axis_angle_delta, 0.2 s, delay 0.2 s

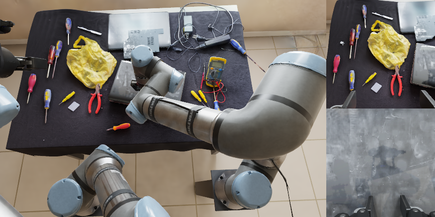R 436 42 51, 0 0 -100, -25 -97 0, 42. L 373 366 414, 47 0 -89, -1 -100 -1, 88. Camera 23 -15 953, 35 -1 -94, -4 -100 0

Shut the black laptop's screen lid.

right position: -0.1 -0.1 -1.3; rotation: -0.25 0.97 0.01 0.3; gripper: 4.1
